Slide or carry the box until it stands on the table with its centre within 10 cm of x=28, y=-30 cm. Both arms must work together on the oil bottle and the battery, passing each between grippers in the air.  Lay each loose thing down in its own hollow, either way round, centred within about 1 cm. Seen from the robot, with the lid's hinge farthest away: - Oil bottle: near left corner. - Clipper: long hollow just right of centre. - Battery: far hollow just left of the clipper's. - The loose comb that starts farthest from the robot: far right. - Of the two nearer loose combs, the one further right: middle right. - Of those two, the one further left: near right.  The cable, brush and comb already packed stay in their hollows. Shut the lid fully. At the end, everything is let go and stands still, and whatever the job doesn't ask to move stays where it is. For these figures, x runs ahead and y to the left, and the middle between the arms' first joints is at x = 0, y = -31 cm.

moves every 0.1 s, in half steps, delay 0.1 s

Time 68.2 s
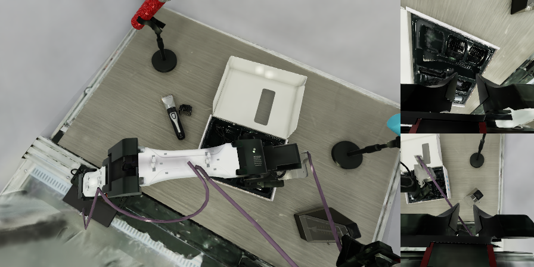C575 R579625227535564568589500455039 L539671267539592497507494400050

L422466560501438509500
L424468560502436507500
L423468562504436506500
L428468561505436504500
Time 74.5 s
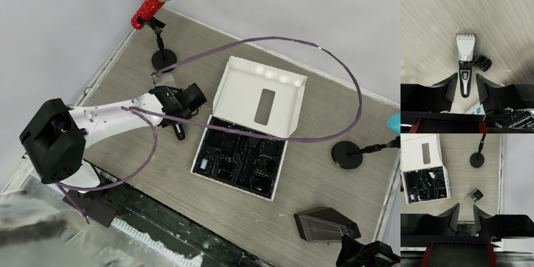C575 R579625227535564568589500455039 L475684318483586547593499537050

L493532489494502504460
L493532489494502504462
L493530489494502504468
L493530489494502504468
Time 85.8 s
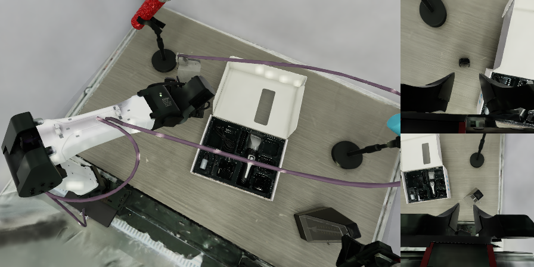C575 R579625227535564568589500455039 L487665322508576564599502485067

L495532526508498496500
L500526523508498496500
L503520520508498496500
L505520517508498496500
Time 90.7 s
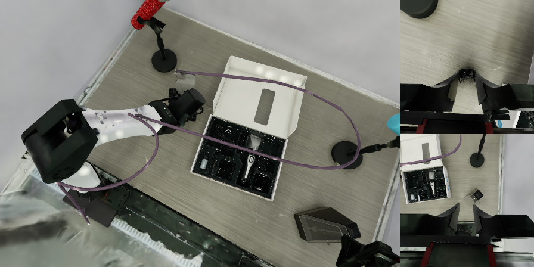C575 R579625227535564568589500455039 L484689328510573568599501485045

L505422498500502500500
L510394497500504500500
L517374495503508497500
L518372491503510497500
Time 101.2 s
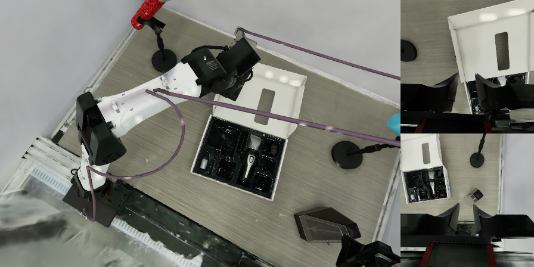C575 R579625227535564568589500455039 L519656331528582550588499452046

L477522505496478505500
L477526505496480505500
L481524506496480505500
L481524506496480505500
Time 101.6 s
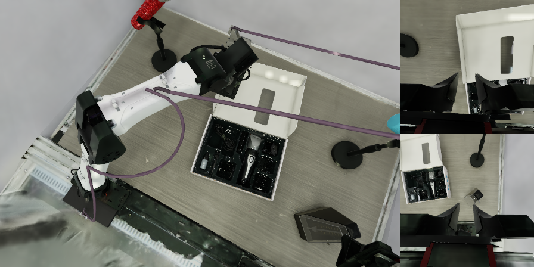C575 R579625227535564568589500455039 L516658333523583551591500459046

L485522505497482503500
L487522502496486505500
L490522499496488505500
L492518497496490505500
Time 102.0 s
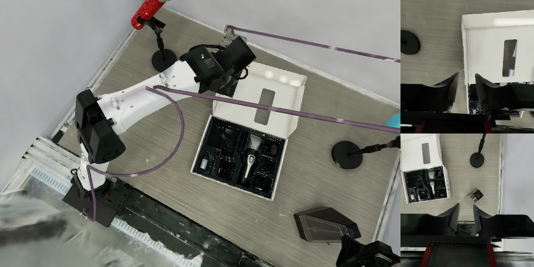C575 R579625227535564568589500455039 L515658335521582553593499464046

L493518495496492505500
L493520495496494505500
L494520494496494505500
L494518494496494505500
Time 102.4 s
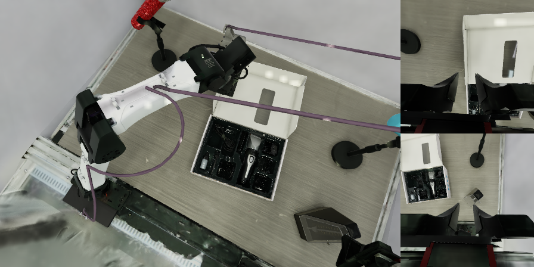C575 R579625227535564568589500455039 L515658335520582553594499465046

L496518494496496505500
L496518494496498505500
L499514496496500505500
L501506496
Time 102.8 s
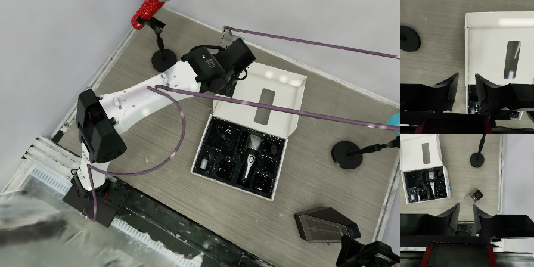C575 R579625227535564568589500455039 L514660334518583552595500468046

hold
L504492499
L506486502
L508486503
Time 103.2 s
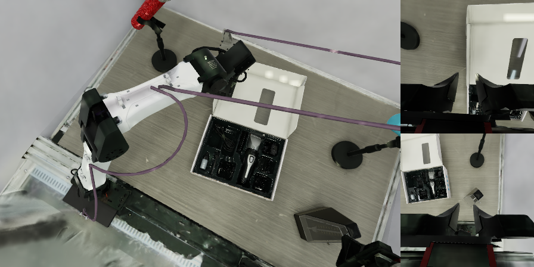C575 R579625227535564568589500455039 L513662334515585551595502468046

L506486502
L506488502
L503492503
L502494501
L502494501
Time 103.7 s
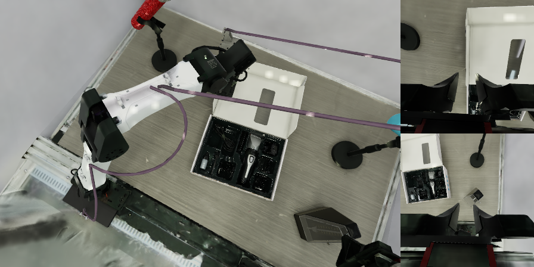C575 R579625227535564568589500455039 L513661334516584551595501468046

hold
hold
R493514519492498504495
R486530535487498506495
R479546554480498508493
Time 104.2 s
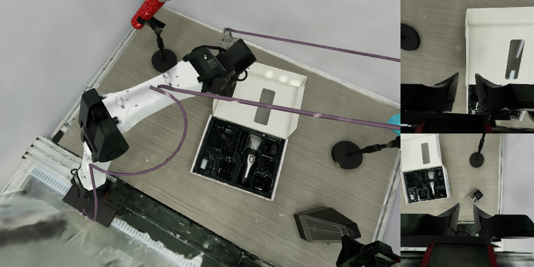C575 R579625227534565568590500456037 L514661334516584552595501468046

R481558561478502509493
R487564561476508508493
R490562560478510507493
R489558562479510505493
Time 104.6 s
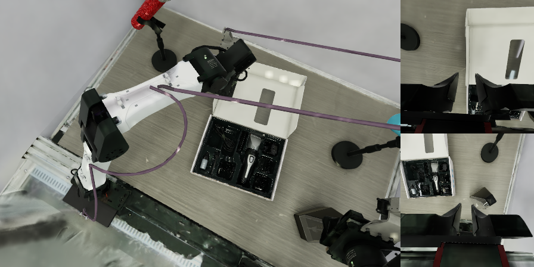C575 R573632236525574563593501463029 L514661334516584552595501468046

R488558564479508505493
R484556562481508506493
R484556564481506506493
R481550565483504505493
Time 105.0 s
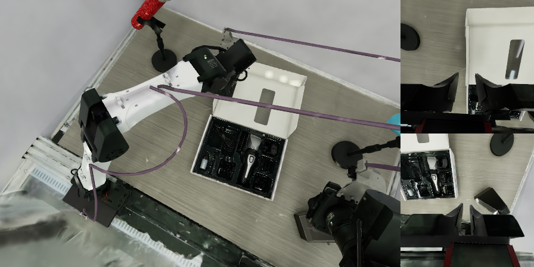C575 R569644247520585550593500463019 L514661334516584552595501468046

R480546569483504505493
R479538573486502504494
R479534577486502504495
R477534577486500504495
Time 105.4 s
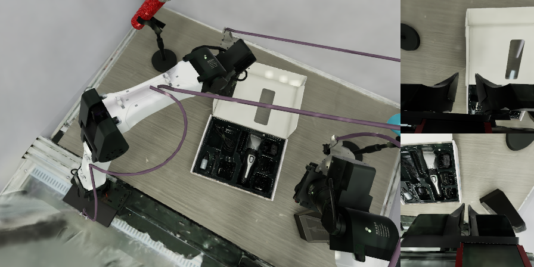C575 R565655256515591538594500465010 L514661334516584552595501468046

R476538574485500505495
R475540572483500505495
R472540567483500505500
R479524548488500504500
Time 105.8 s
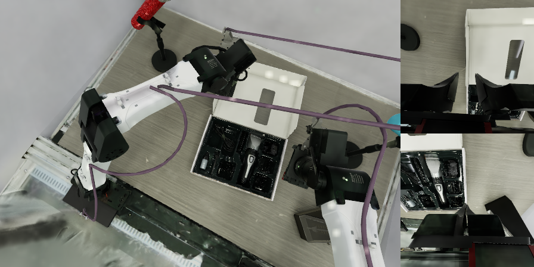C575 R562663267511595529594499466000 L514661334517584552595501468046

R479520537488500504500
R479516529490500505500
R479516531487500506506
R478518520485498505500
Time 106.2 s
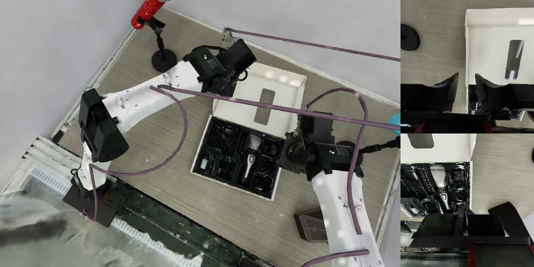C575 R560667275509596525594500467000 L514661334517584552595501468046

R481516512486500504500
R481510506488500504500
R482506504489500502500
R483506505490500503500
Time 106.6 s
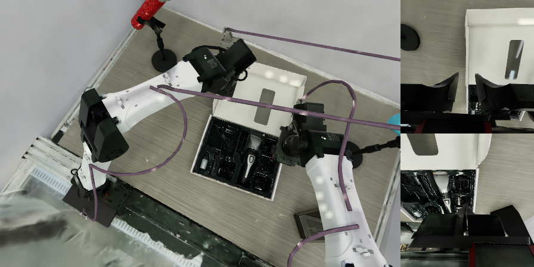C575 R558671278507598521595500467000 L514661334517584552595501468046

R484508503489498502500
R484508503489498502500
R484506503489498502500
R486502497490500503500
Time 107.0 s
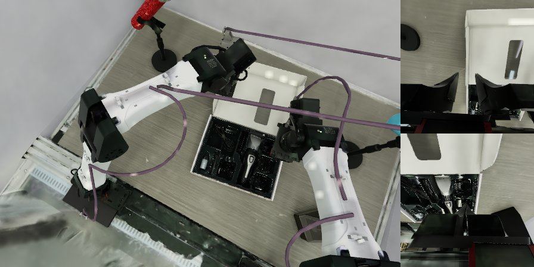C575 R558673281506598519595500468000 L514661334517584552595501468046

R488498492491500501500
R491496488493500502500
R491496490493500502500
R491496490494500500500
